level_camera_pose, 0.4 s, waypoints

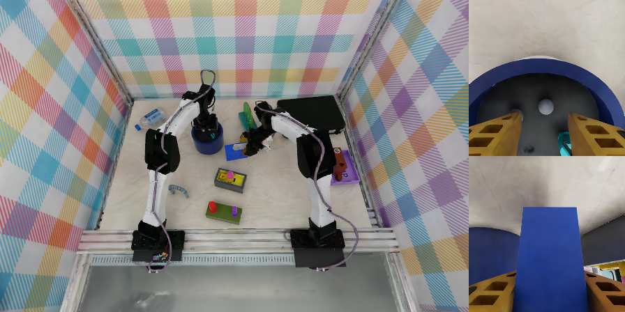R 26 879 546, -64 76 -12, 18 -1 -98, 40. L -131 872 656, 8 97 22, 99 -6 -8, 38. Camera 967, -1 87 50, 100 1 0
R506720387436576488518499402040 L467718414508597522599494492038

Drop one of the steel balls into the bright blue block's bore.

R506720387437576488518500402000 L467722414509597522599493491039
